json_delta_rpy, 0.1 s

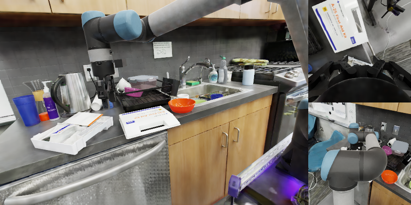R 474 454 129, -2 0 -100, -86 51 2, 85. Camera -72 584 287, 82 -49 -30, -53 -84 -9

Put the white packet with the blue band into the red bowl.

{"arm": {"position": {"x": 4.0, "y": 23.3, "z": -3.8}, "rotation": {"roll": 0.0, "pitch": -0.2, "yaw": -3.0}}}
